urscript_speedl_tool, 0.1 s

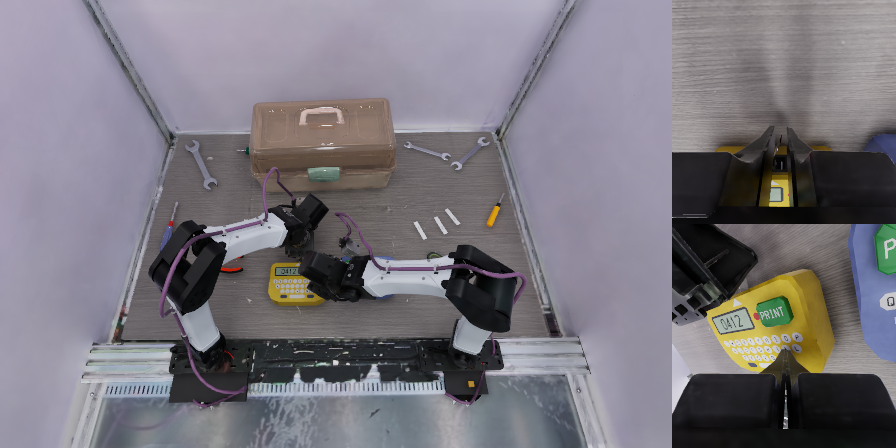R -68 913 341, -31 82 47, 81 49 -33, 0. L -105 942 446, 1 93 37, 100 -1 0, 13. Camera 972, -1 87 50, 100 1 0

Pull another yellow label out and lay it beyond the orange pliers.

speedl(in_tool([0.000, 0.000, 0.000, 0.00, 0.00, 0.00]), a=5) # right
rq_move(255) # right
speedl(in_tool([-0.004, -0.004, 0.003, 0.00, 0.00, 0.00]), a=5) # left
rq_move(220) # left
